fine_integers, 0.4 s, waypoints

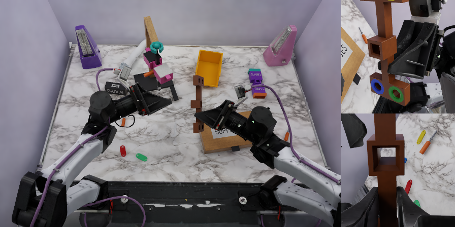R 232 -48 229, 61 79 -5, 47 -41 -78, 14. L 251 72 279, 46 -88 8, -52 -20 83, 83. Camera -175 60 936, 50 -1 -87, 0 -100 1
23231,-4763,22872,-17246,-183,-10073,1389,25052,7180,27864,15479,-815,8552,8347

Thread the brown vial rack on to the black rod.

25469,-6877,29160,-14893,2499,-10829,0,24850,2385,29698,13891,2113,8120,8420
